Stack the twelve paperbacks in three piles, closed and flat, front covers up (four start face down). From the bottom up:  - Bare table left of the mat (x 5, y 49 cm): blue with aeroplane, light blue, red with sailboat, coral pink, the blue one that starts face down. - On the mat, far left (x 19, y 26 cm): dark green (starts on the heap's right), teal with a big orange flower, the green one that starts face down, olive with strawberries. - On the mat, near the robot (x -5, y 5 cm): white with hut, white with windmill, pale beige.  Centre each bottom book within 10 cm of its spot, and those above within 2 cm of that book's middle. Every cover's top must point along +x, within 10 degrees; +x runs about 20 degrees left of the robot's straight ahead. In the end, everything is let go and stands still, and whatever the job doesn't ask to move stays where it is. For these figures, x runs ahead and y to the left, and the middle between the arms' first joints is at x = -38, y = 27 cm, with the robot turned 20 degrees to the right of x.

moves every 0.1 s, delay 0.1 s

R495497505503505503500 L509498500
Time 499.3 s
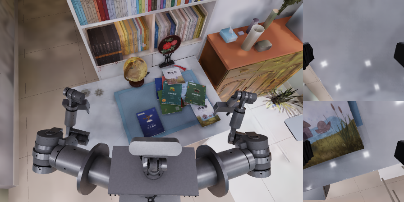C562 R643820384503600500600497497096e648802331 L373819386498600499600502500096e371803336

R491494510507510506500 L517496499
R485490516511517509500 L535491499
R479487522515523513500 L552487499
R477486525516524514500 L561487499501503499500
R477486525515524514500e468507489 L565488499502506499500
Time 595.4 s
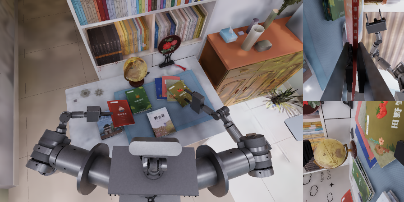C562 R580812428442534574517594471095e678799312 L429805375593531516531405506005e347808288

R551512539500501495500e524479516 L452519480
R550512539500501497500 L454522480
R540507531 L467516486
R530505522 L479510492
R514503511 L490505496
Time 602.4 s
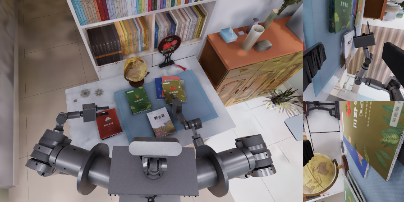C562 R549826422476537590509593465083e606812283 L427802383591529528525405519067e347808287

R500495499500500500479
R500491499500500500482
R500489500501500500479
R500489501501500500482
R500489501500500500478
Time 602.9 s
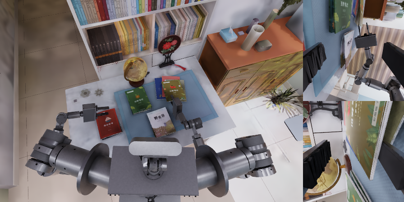C562 R549821422476536590509593465050e605812284 L427802383591529528525405519067e347808287

R499488502500500500482
R499488503500500500478
R499489504500500500482
R499491504500500500478
R499492504500500500482
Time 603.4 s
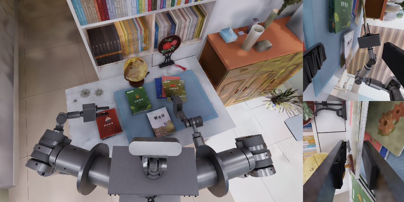C562 R548815423476537590509593464005e604812286 L427802383591529528525405519067e347808287

R499495503
R500497501
R500493500
R500489500
R500488500
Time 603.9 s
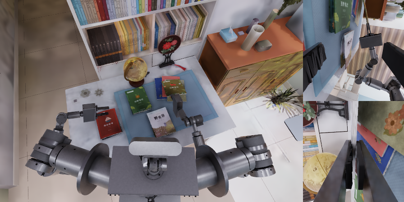C562 R548812423476537590509593464005e603811288 L427802383591529528525405519067e347808287

R500488501
R500493501
hold
hold
hold
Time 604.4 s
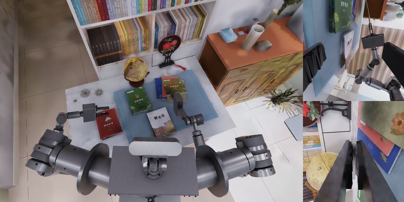C562 R546808423476535590509594466004e599810286 L427802383591529528525405519067e347808287

R482496493504498501496
R463491486508497502496
R449494480504496501496
R440497476500496500496
R438495475500496501496
R437495475500495501496
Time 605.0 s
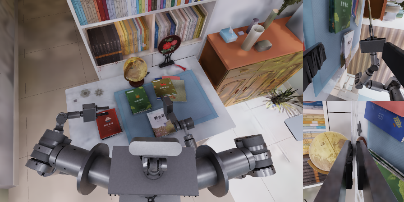C562 R517805412469529590510596472004e586804280 L427802383591529528525405519067e347808287

R438495476500495500496e473486495
R438494476500496501496e475486499
R438493476500496501496
R438494476500495500496
R452502481496496499496e482489511
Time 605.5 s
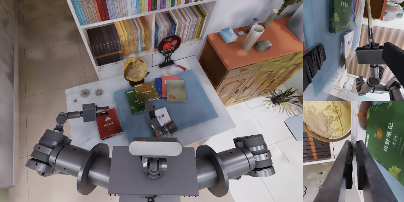C562 R484804400461531587512595471004e572797278 L427802383591529528525405519067e347808287

R466509486492497497496e490496521
R483510495497499498496
R496511500
R500511499497500498514e509508516
R501508498494500497513e508508522
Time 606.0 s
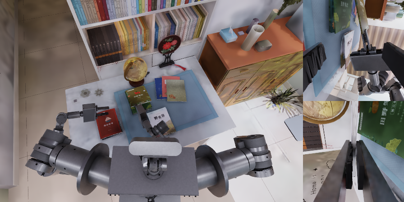C562 R477810397461539584516592464013e569795283 L427802383591529528525405519067e347808287

R501508500495500497517
R500513498495500497513
R500516499494500498516e506504518
R500517500494500497513e508506525
R500514503495499497516
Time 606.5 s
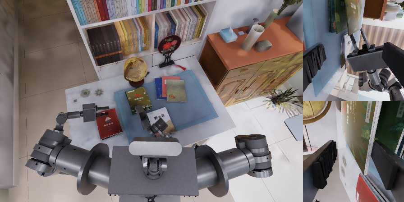C562 R477818396464551578522586453048e571796293 L427802383591529528525405519067e347808287

R498514503495500498513
R498511504495500497516
R498507505494500497513e500497527
R500502501497500499509e506502524
R503496497500500500506
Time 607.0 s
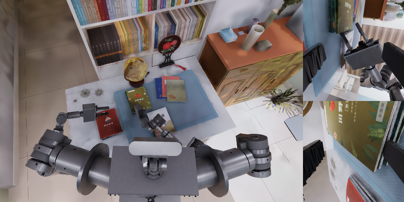C562 R477822397465559573525581447074e572796301 L427802383591529528525405519067e347808287

R505495491500500500510
R505494489500500500509e508506504
R506488489502500501510e512508505
R506480490506500502508
R505481489508500504506
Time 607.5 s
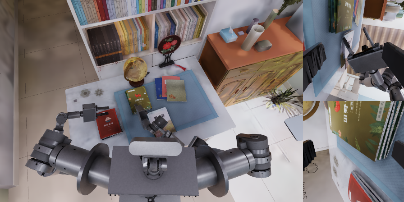C562 R480815391464553577523585452093e577799301 L427802383591529528525405519067e347808287

R504481491509500505500e517511498
R503491495505500502500e511506504
R501498499
hold
hold
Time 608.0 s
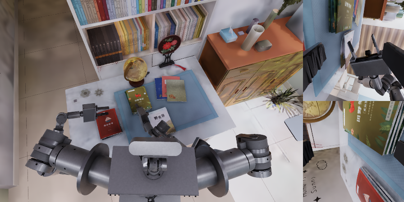C562 R481811390463547580520588457095e580802302 L427802383591529528525405519067e347808287

hold
R503501507500501500500
R506501513500502500500
R512502528499505500500
R518503542498507500500e503495531
R522502549499508500500e504494538
R524501555500508500500
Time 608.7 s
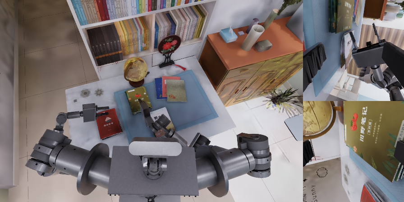C562 R490813410472549583515587454095e581799313 L427802383591529528525405519067e347808287

R523502555499508500500
R524503555499508500500
R524502554499508500500
R524502554498509500500
R523502554499508500500
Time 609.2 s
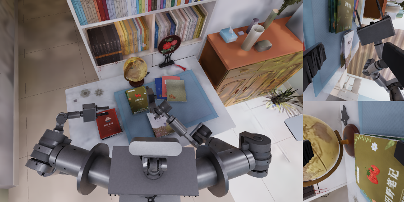C562 R502815436484551584509586449095e581793328 L427802383591529528525405519067e347808287

R523504554500506500500
R519506544500503500500e506485530
R514506533
R508503517
R502500503
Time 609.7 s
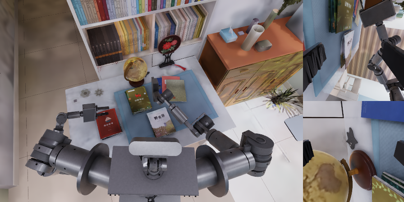C562 R511818456489551585507586449095e583786340 L427802383591529528525405519067e347808287

hold
hold
R501505500
R501509500
R502514500
R502517500
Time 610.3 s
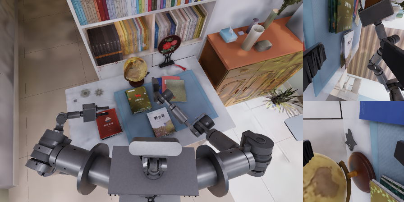C562 R511822456489551585506586449095e583786341 L427802383591529528525405519067e347808287

R502515500
R501512500
R500506500
hold
R504500500
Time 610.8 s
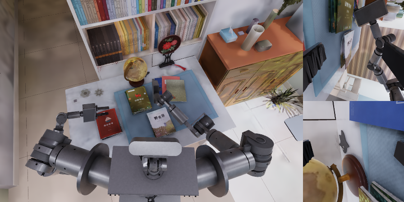C562 R512827457489552585506586449095e584788340 L427802383591529528525405519067e347808287

R508500501
R515501501499499499500
R520500500499498500500
R524501501500497500500
R527502501500496499500
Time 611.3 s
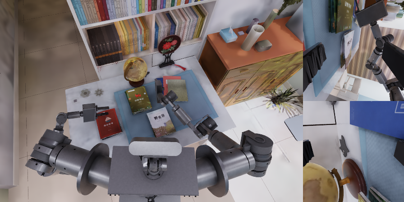C562 R521826457485552584509585449095e594793339 L427802383591529528525405519067e347808287

R527502501500497500500
R527502501500497500500
R526501501500496499500
R525501502500497499500
R519501502
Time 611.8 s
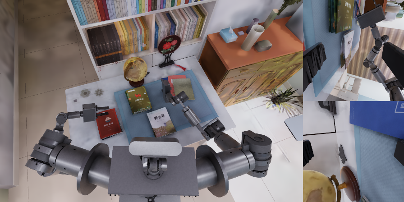C562 R534826457480552583512585449095e606799338 L427802383591529528525405519067e347808287

R512501501500499500500
R505501500
hold
hold
hold
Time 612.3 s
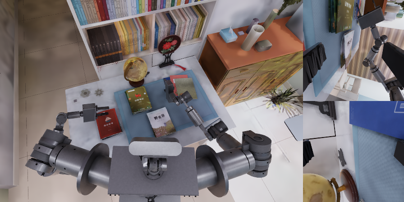C562 R536826457480552583512585449095e612800338 L427802383591529528525405519067e347808287

R507500498500499500500
R513500496
R523500500500497500500
R530500503500495500500
R533501505501496499500
R532501506501496499500
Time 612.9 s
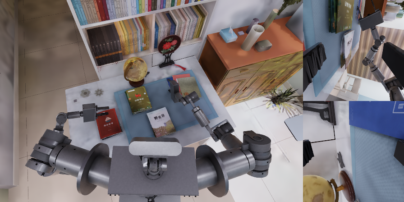C562 R549826457474552582515586451095e624802338 L427802383591529528525405519067e347808287

R533501506500496500500
R534501507500496500500
R532500507500495499500
R533500508500496499500e528497500
R533500509500496500500e526497499
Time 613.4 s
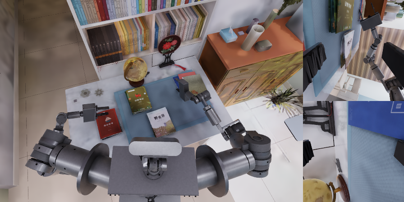C562 R566826460467552579520586452095e642801339 L427802383591529528525405519067e347808287

R530501507500496500500
R523500506500498500500
R514500504500498500500
R508490497
R506479491
